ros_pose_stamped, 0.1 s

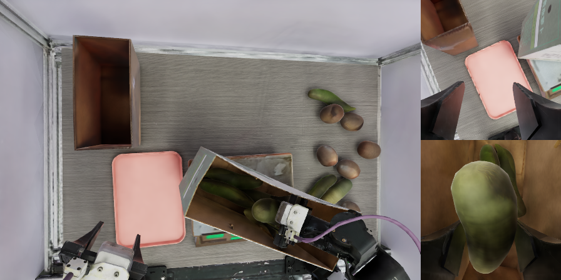R 274 -44 259, 25 68 -68, 91 -40 -6, 59. L 283 290 381, 71 -29 -64, -38 -93 0, 65. Camera 455 204 852, -1 -17 -99, 0 -99 17
right_pose: {position: {x: 0.2740, y: -0.0444, z: 0.2589}, orientation: {x: -0.776, y: -0.491, z: -0.316, w: 0.241}}
right_gripper: {position: 0.0588}
left_pose: {position: {x: 0.2834, y: 0.2900, z: 0.3806}, orientation: {x: 0.888, y: -0.173, z: 0.419, w: 0.083}}
left_gripper: {position: 0.0650}

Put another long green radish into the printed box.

right_pose: {position: {x: 0.2806, y: -0.0376, z: 0.2710}, orientation: {x: -0.756, y: -0.491, z: -0.360, w: 0.241}}
right_gripper: {position: 0.0184}
left_pose: {position: {x: 0.2836, y: 0.2900, z: 0.3805}, orientation: {x: 0.888, y: -0.173, z: 0.418, w: 0.084}}
